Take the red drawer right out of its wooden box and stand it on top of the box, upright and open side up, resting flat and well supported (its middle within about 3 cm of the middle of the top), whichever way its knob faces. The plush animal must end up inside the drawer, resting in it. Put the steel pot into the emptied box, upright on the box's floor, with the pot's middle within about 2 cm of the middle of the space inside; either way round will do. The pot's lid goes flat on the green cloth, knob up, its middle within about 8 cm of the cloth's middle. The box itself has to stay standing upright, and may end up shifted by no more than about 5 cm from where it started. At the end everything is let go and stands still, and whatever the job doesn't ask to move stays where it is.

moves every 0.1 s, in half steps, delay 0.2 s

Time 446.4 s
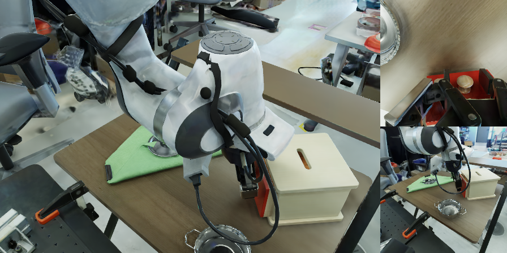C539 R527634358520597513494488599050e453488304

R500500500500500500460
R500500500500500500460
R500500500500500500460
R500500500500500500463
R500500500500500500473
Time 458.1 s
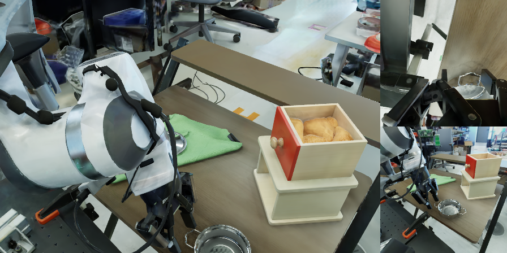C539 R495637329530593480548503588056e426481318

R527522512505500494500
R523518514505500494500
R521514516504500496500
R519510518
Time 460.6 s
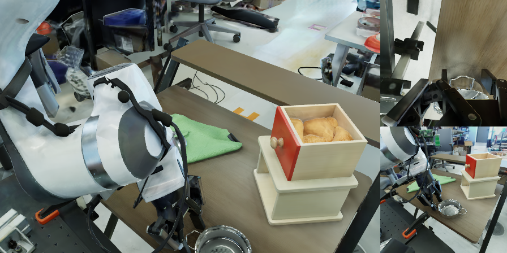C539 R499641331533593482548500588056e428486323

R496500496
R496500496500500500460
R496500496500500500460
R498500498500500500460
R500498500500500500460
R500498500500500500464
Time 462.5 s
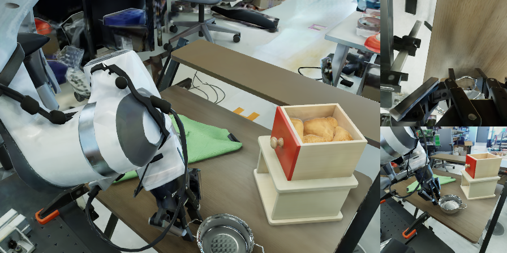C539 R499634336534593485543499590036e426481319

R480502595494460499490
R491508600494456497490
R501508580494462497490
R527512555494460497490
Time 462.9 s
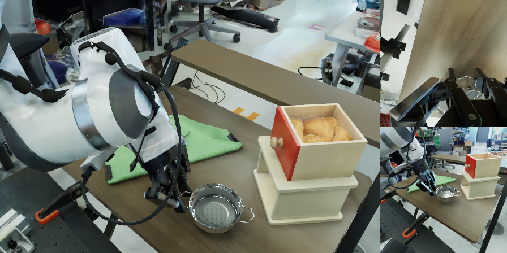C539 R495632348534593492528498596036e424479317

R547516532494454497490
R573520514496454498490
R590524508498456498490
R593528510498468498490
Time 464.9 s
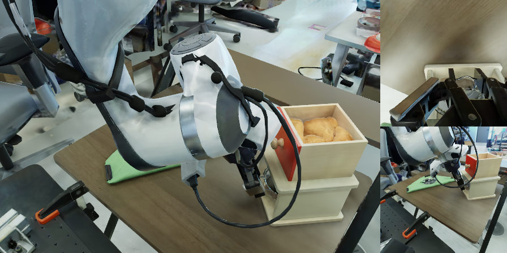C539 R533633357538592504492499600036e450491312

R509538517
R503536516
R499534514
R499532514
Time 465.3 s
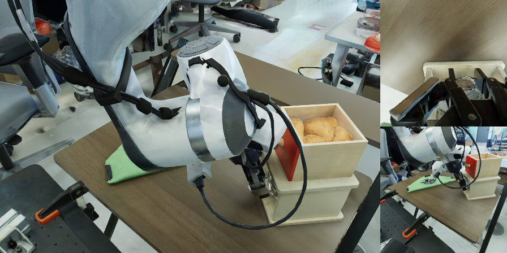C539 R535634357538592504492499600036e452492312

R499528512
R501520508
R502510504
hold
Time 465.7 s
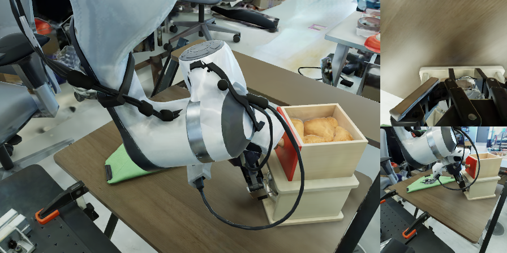C539 R535638358537593503492500600036e452494313

hold
hold
hold
R500498498500500500516
R500498498500500500516
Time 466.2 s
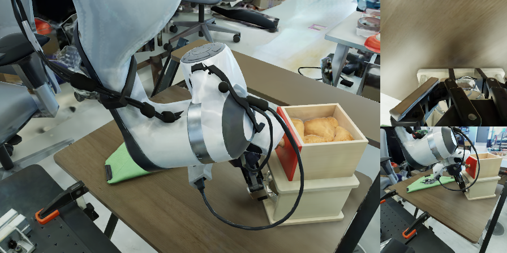C539 R535638359537593503492500600036e453495314

R500498498500500500516
R498498498500500500510
hold
hold
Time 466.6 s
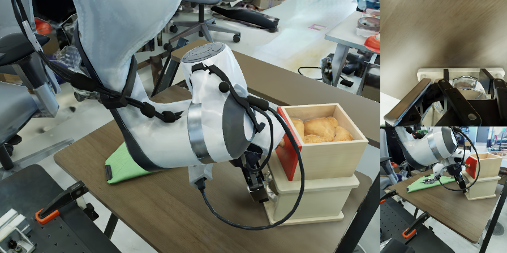C539 R535638359537593503492500600052e453495314

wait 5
R488492497
R478486496
R452462496
R428436494
R412412492
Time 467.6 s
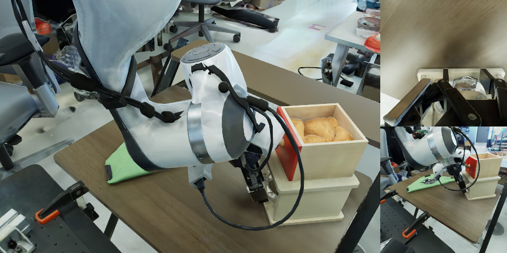C539 R535638359537593503492500600052e452494313

R407396488
R419406483
R433422480
R456450480
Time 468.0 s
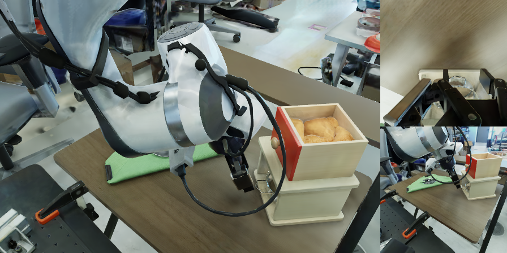C539 R526629360537593503490500600052e445487312

R472472481
R483486484
R489494489
R493494493
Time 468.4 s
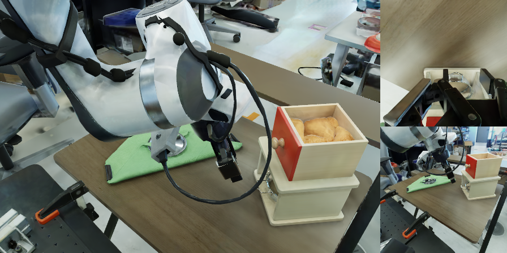C539 R520622359536593503490500600052e440480307

R494492495
R494492497
R496492498
R498494498
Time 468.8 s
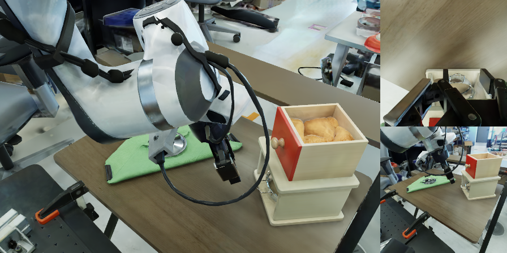C539 R519622358537593503491500600052e439480307

hold
hold
hold
hold
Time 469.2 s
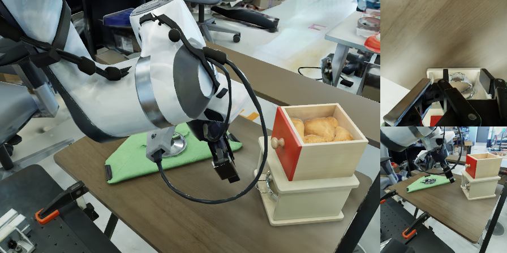C539 R519621358537593503492500600052e438479306

hold
hold
hold
hold
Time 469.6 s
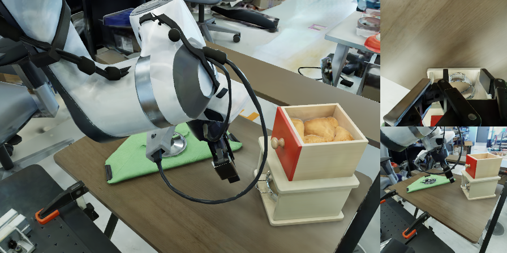C539 R519621357537593503492500600052e438479306

hold
hold
hold
hold
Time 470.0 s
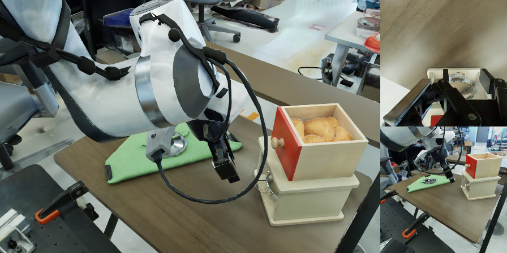C539 R519621357537593503492500600052e438479306

hold
hold
hold
hold
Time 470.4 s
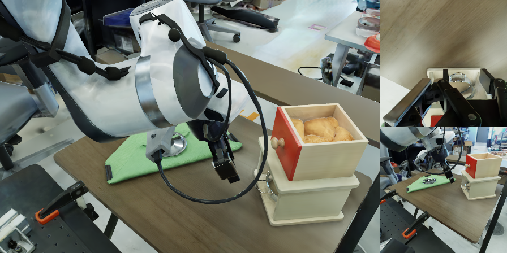C539 R519621357537593503492500600052e438479306

done
